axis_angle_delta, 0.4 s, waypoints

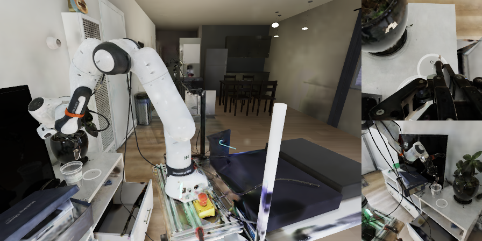R 510 -394 803, -15 -62 -77, -96 26 -2, 9. Camera 170 668 1247, -25 -91 -33, -96 26 0

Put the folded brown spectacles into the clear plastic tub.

position: 3.7 0.1 -0.5; rotation: -0.14 0.14 0.98 7.9; gripper: 0.0
